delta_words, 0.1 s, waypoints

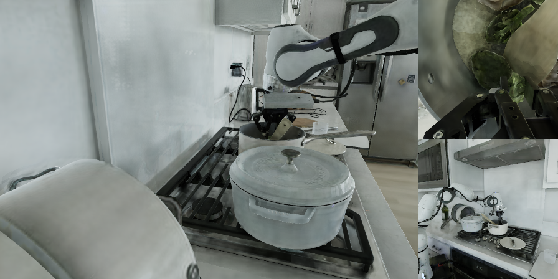R 200 283 859, 0 99 17, -100 1 -5, 21. Camera 400, 0 32 95, 100 0 0

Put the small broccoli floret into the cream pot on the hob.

R left 1 down 2 away 1 tipaway 0 close 1
